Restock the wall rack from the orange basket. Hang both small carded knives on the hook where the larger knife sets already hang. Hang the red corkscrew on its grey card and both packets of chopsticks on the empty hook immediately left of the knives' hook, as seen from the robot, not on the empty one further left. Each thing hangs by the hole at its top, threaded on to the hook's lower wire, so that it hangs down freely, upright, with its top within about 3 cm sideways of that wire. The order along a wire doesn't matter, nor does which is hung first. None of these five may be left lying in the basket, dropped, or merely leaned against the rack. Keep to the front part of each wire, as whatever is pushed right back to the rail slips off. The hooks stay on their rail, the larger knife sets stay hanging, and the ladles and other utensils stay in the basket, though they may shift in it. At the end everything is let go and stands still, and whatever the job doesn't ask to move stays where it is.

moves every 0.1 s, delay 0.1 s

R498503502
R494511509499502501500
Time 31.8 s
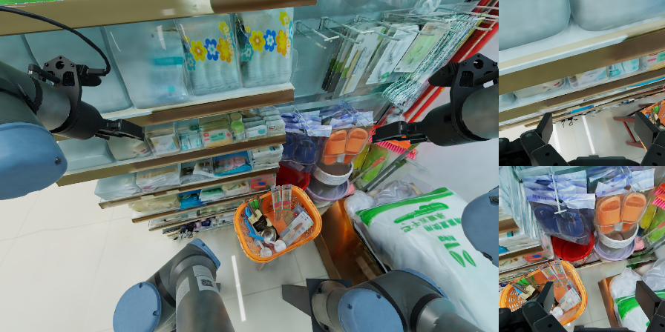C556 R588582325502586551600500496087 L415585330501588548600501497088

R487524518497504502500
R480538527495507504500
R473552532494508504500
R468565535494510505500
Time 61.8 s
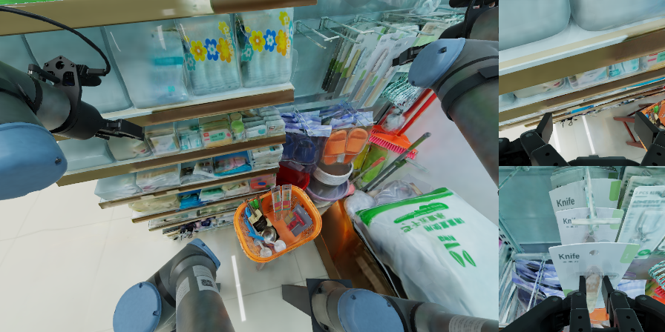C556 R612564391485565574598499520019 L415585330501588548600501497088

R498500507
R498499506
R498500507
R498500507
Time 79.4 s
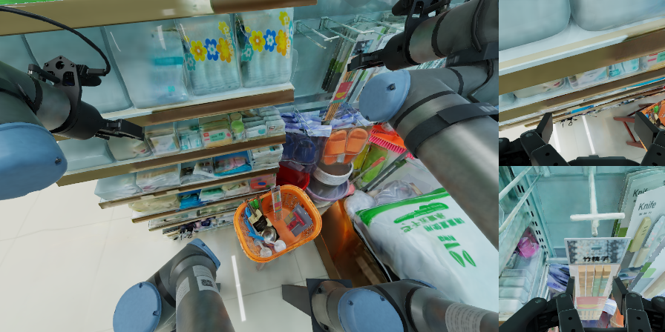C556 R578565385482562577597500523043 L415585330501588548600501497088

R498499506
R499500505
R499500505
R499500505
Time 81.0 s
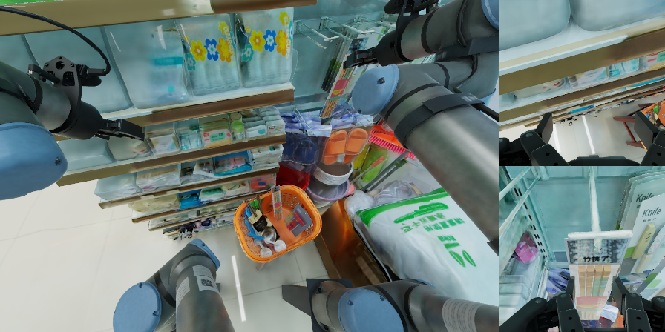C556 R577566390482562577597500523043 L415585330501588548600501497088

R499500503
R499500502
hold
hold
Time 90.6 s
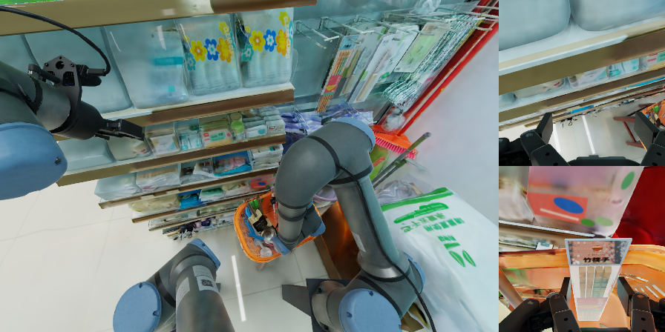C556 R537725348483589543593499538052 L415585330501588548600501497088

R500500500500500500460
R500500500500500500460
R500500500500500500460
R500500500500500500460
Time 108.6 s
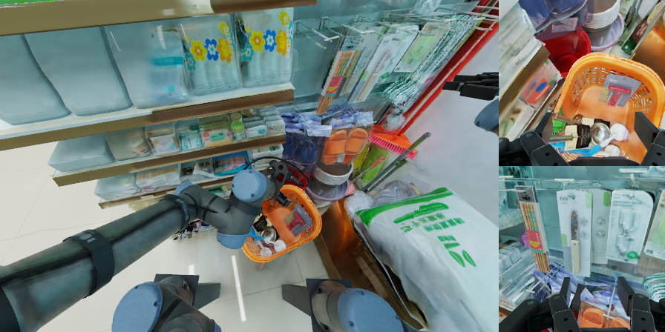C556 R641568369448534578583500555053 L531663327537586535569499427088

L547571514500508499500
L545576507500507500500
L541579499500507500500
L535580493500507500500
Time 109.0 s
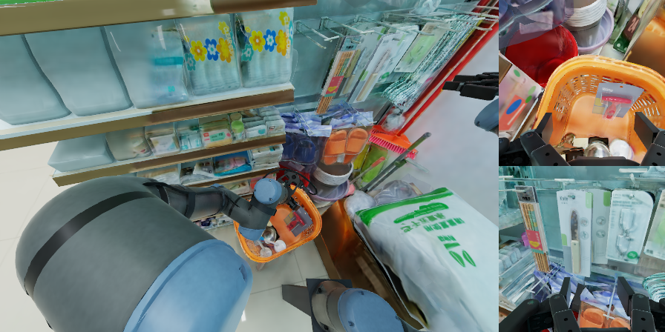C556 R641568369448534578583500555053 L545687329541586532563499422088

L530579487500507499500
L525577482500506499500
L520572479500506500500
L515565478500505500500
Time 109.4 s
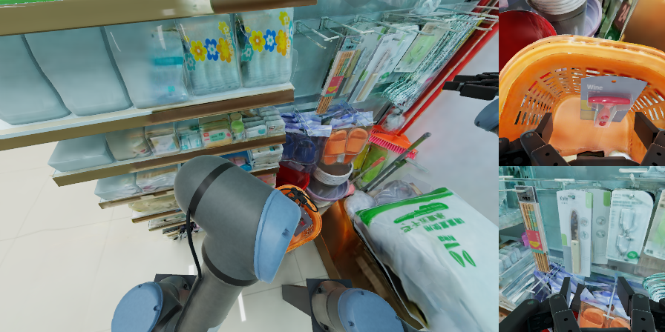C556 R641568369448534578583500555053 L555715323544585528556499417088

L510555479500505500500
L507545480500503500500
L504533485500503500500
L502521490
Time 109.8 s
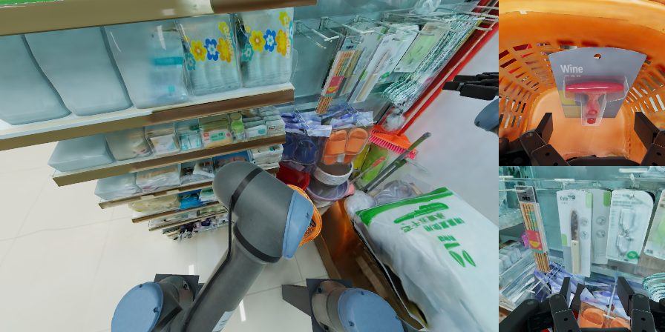C556 R641568369448534578583500555053 L558732316545585526552499415088

L500509496
L501503499
hold
hold
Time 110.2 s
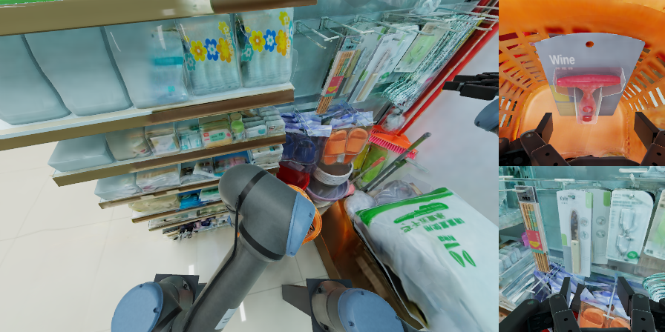C556 R641568369448534578583500555053 L558734315545585526551499414088

hold
hold
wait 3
L502505502500500500460
L504510503500500500460
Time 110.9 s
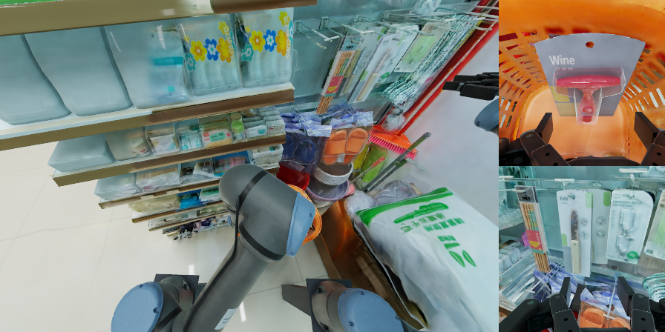C556 R641568369448534578583500555053 L558735316545585526551499414087

L506513505500500500460
L507513505500500500475
L507513505500500500490
L507514504
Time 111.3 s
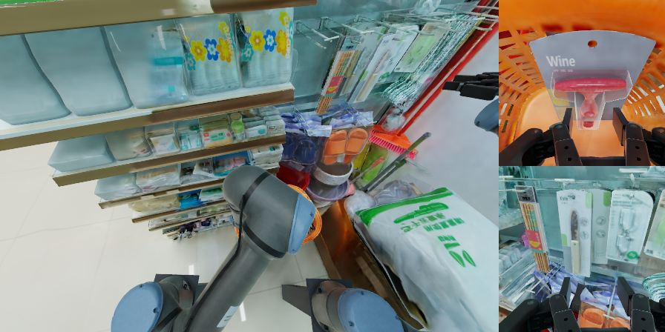C556 R641568369448534578583500555053 L561740317545585526551499414047

L506514505
L506513505
L504509503
L503507502
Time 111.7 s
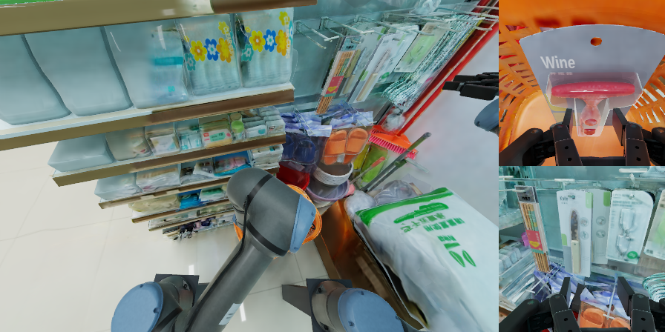C556 R641568369448534578583500555053 L563744319545585526551499414047

L503506502
L503507502
L503505502
L502503501
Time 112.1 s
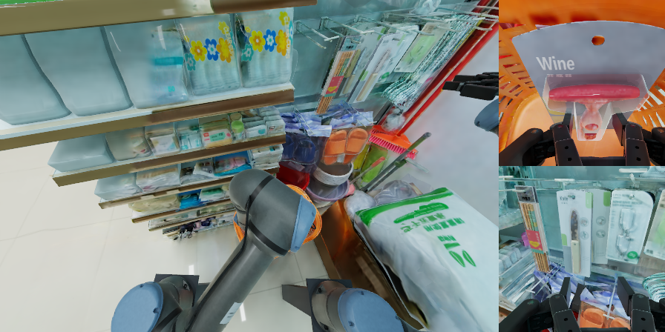C556 R641568369448534578583500555053 L564746319545585526551499414047

hold
L500501500500500500460
L500500500500500500460
L500500500500500500460
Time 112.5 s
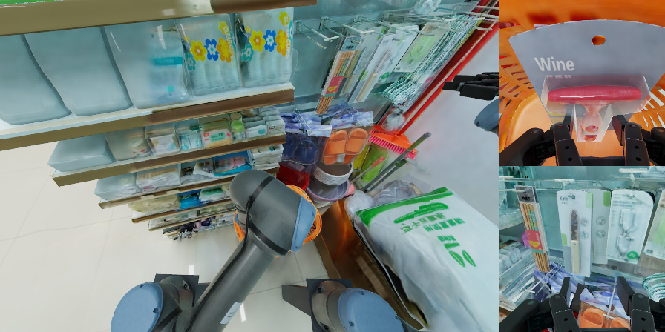C556 R641568369448534578583500555053 L564747320545585526551499414030

L500499500500500500470
L500499500500500500484
L500500500500500500484
L500500500500500500484
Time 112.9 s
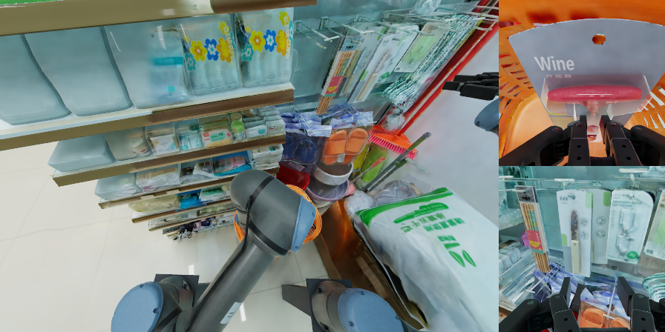C556 R641568369448534578583500555053 L564747320545586526551499414016

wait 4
L501494500
L501488501
L502482501
L501486501
L501487501
L501487501
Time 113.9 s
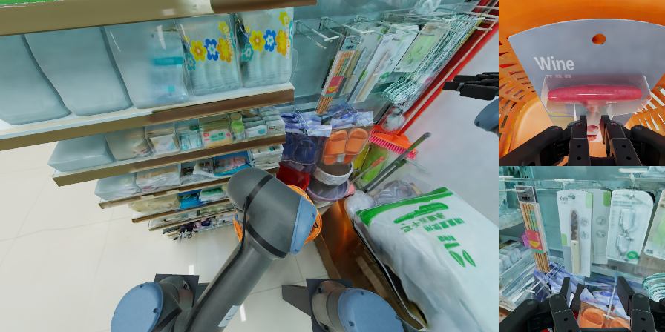C556 R641568369448534578583500555054 L564742320545586526551499414016

L502483502
L502486501
L501492500
L500498500
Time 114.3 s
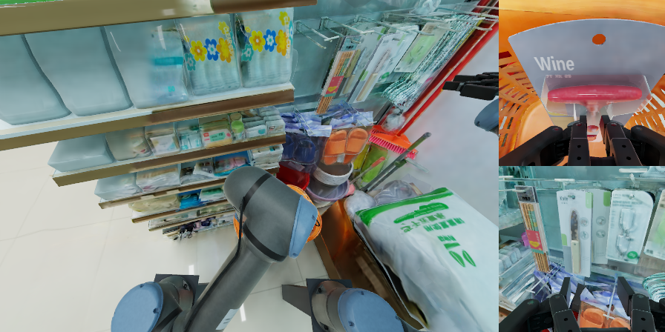C556 R641568369448534578583500555054 L565737320545586526551499414016

hold
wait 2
L500494503
L501479510500501500490
L501457519499502500490
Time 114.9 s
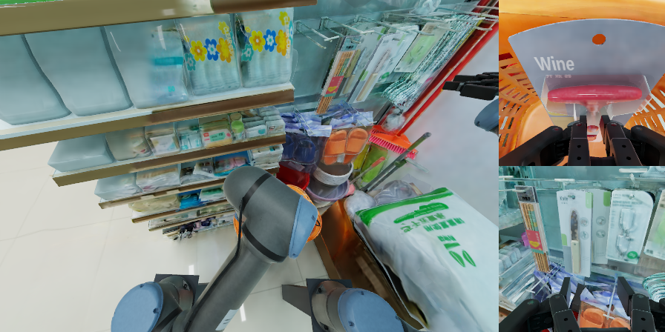C556 R641568369448534578583500555054 L565735321545586526551499414016

L499436526499503501490
L495419528499503501490
L489408525499504501490
L484403520499504500490
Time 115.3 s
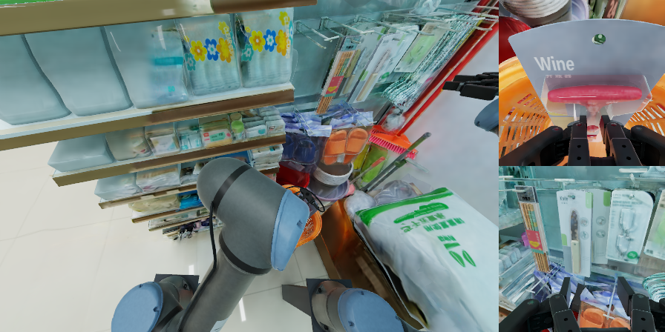C556 R641568369448534578583500555054 L564708331545586522548498412016

L479405512499504500490
L476412505499503500490
L476425499499503500490
L479442496
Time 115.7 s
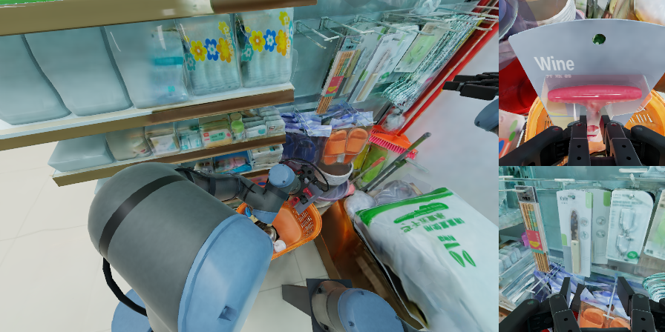C556 R641568369448534578583500555054 L556675334546587519544497410016

L487464496
L494484497
L499497499
hold
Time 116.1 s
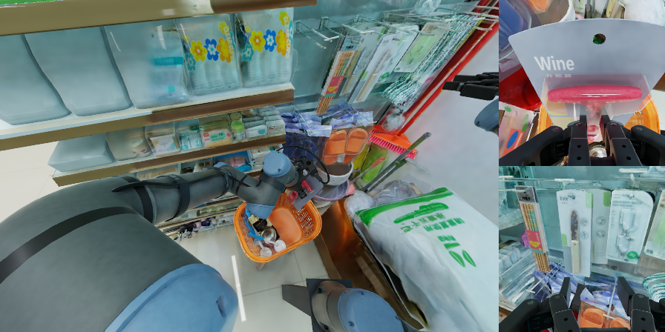C556 R641568369448534578583500555054 L552666333546587519543497410016

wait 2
L501499503
L503496510500497501490
L508490521500493503490
L512484531500488504490
L517476540501484505490
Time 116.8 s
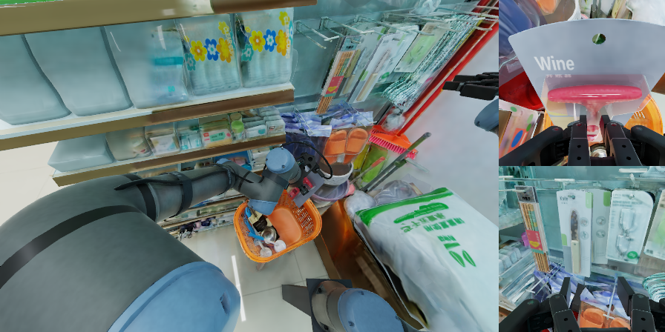C556 R641568369448534578583500555054 L555662341541588524552499415016

L519469545501480505490
L523461549502477505490
L525453550504475505490
L526444549506473504490
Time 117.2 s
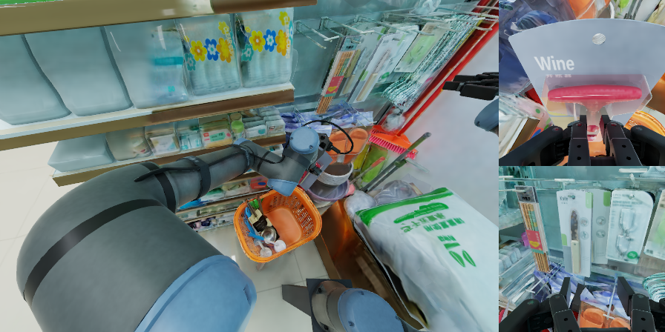C556 R641568369448534578583500555054 L562649356529589535571504430016

L526436545507472503490
L525430540509471500490
L525425535510471499490
L522422528512472497490
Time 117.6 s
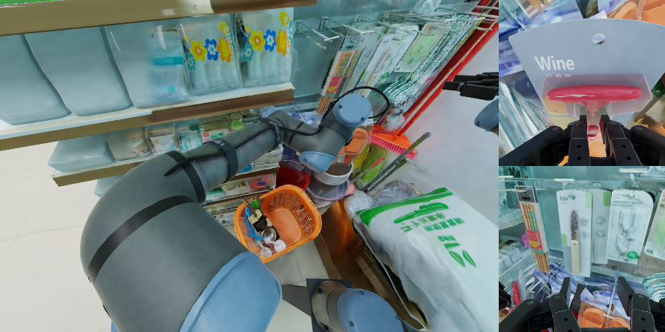C556 R641568369448534578583500555054 L571624371512585552591511461016

L520420521513473496490
L516422514514475495490
L513426508513477494490
L509432503512480494490
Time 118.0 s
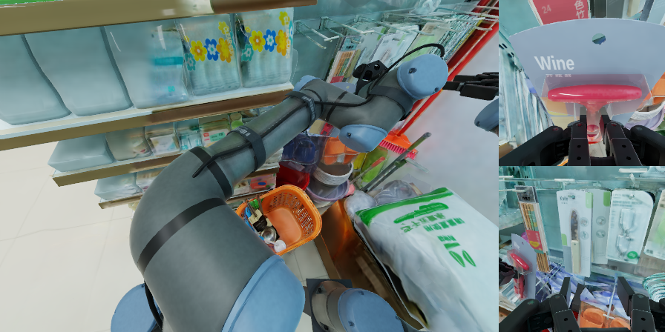C556 R641568369448534578583500555054 L578595378497575567599509494016

L507440500511483494490
L505450498510487495490
L503464498508490496490
L502479498505494498490
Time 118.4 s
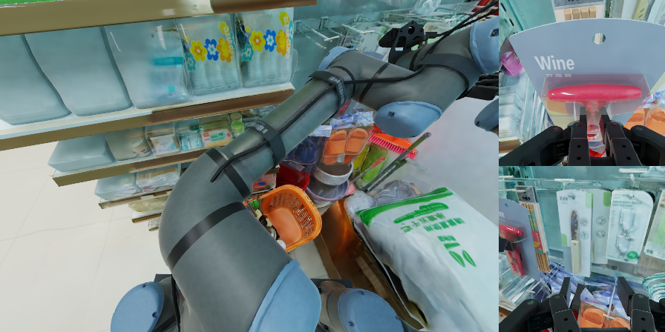C556 R641568369448534578583500555054 L579575377489566574599501513016

L501492499502497499490
hold
hold
hold
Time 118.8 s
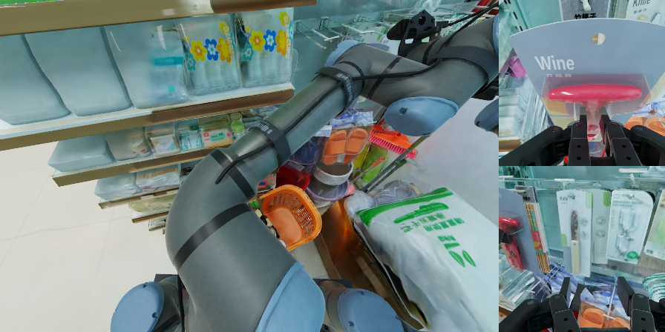C556 R641568369448534578583500555054 L580573377488565575599500516016

hold
L499500505
L497499509
L496499510
L496500509
L497500509
L497499510
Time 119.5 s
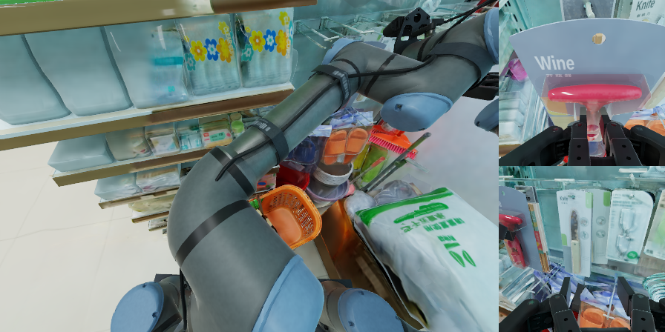C556 R641568369448534578583500555054 L578573381488565575599500516016

L498499508
L498499507
L499500506
L498499507
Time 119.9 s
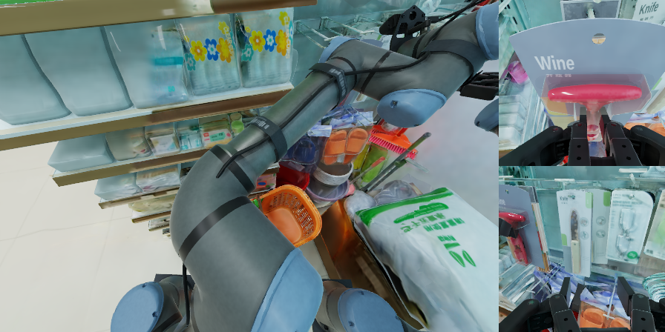C556 R641568369448534578583500555054 L577573383488565575599500516016

L499500506
L498500506
L499500505
L499500505
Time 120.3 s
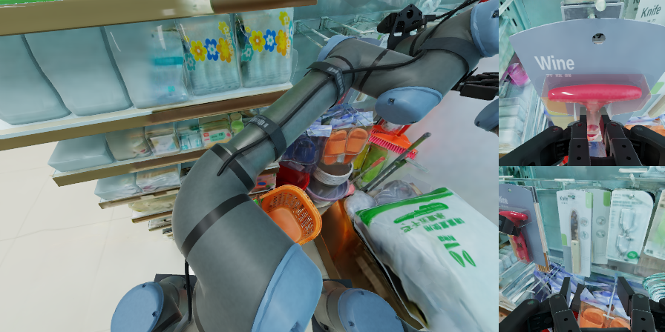C556 R641568369448534578583500555054 L577573385488565575599500516016

L500501504
L500501504
L500501504
L499500504
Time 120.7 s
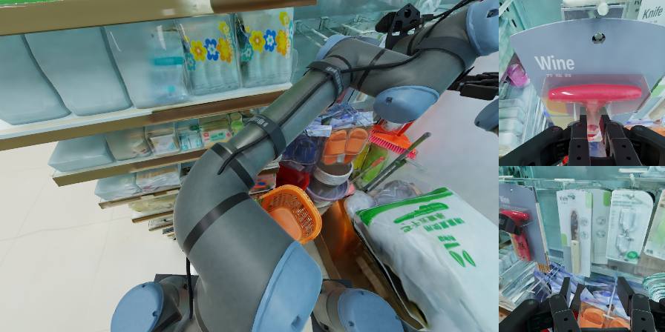C556 R641568369448534578583500555054 L577573386488565575599500516016

L499500503
L499500503
L500500503
L500501504
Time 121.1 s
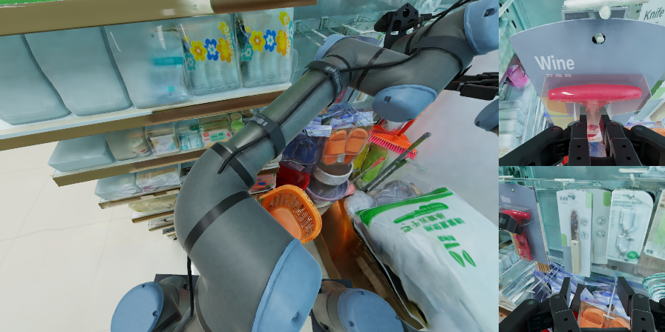C556 R641568369448534578583500555054 L576573387488565575599500516016

L500501504
L500501504
L500501503
L500501503
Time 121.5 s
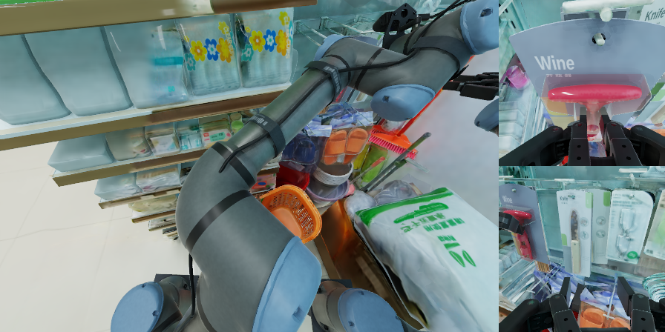C556 R641568369448534578583500555054 L576573388488565575599500516016

L499501503
L499501503
L500501502
hold
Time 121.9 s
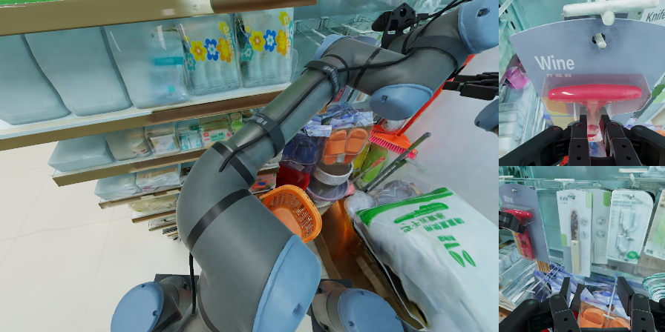C556 R641568369448534578583500555054 L576573389488565575599500516016

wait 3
L499501503
L499502506
L498502508
L499502508
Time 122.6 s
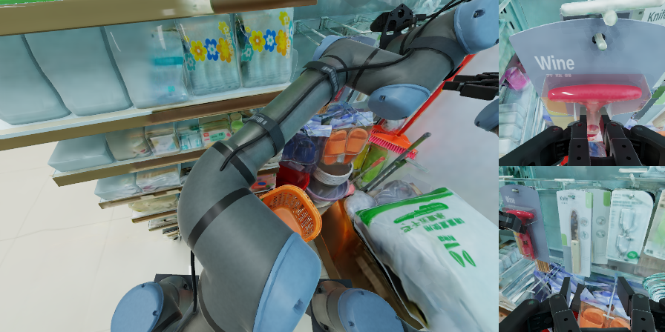C556 R641568369448534578583500555054 L576574390488565575599500516016

L498501506
L499501505
L499500502
hold
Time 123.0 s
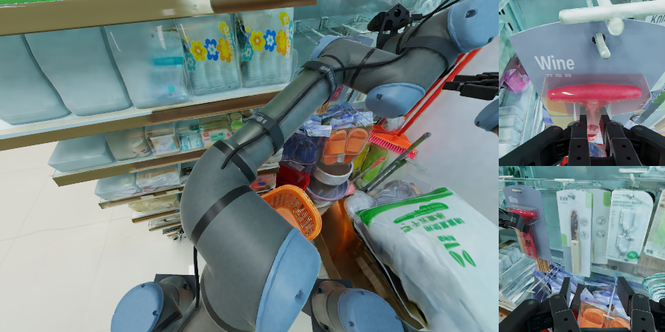C556 R641568369448534578583500555054 L575574392488565575599500516016

L500500500500500500534
L500500500500500500534
L500500500500500500534
L500500500500500500525
